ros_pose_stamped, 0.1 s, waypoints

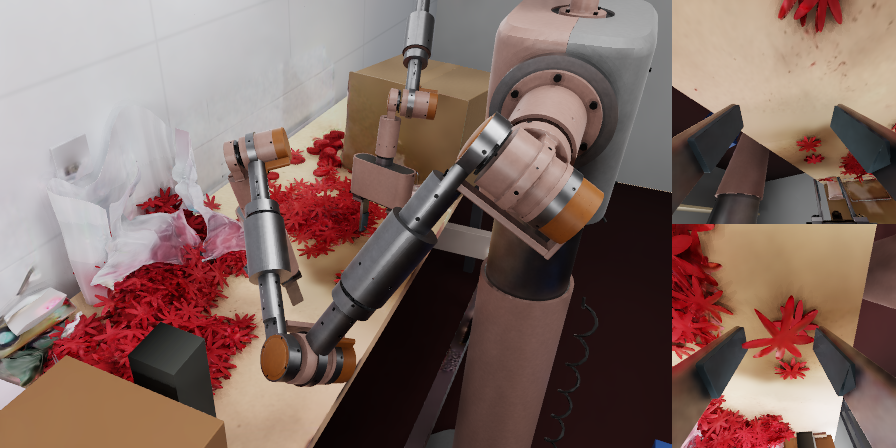R 337 -34 69, 4 14 -99, -97 24 0, 57. L 395 258 97, -16 -21 -97, 82 -57 -1, 78. Camera -67 999 775, 37 -76 -53, -90 -44 0
right_pose: {position: {x: 0.3372, y: -0.0335, z: 0.0685}, orientation: {x: -0.613, y: 0.787, z: 0.043, w: 0.059}}
right_gripper: {position: 0.0567}
left_pose: {position: {x: 0.3950, y: 0.2576, z: 0.0972}, orientation: {x: 0.879, y: 0.459, z: -0.119, w: 0.058}}
left_gripper: {position: 0.0776}

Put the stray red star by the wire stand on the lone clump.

right_pose: {position: {x: 0.3215, y: -0.0037, z: 0.0707}, orientation: {x: -0.606, y: 0.791, z: 0.058, w: 0.067}}
right_gripper: {position: 0.0545}
left_pose: {position: {x: 0.3948, y: 0.2575, z: 0.0972}, orientation: {x: 0.879, y: 0.458, z: -0.121, w: 0.058}}
left_gripper: {position: 0.0780}
